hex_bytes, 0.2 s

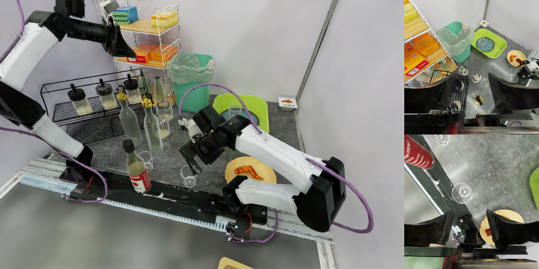R -2 560 455, -43 83 36, 66 2 75, 83. L -263 270 750, 82 33 47, 50 -1 -87, 83. Camera 682, 0 68 73, 100 0 0

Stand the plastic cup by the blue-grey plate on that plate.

7FF7298418A987C6FA000800800800800800800004
